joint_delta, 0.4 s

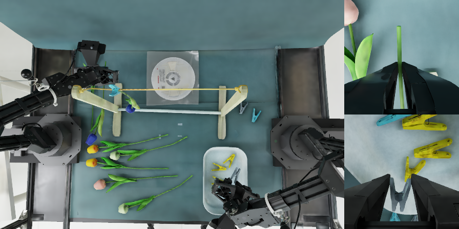R joints 36 7 25 -8 73 -32, -148 -206 92, 27 -12 -95, 35 94 -1, 22. L joints 43 -7 45 26 37 -60, 257 274 86, 39 -2 -92, -9 -100 -2, 2. Camera 7 -20 975, 10 4 -99, 1 -100 -3

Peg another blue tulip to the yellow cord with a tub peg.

R498474481501536493497 L500500500500500500498
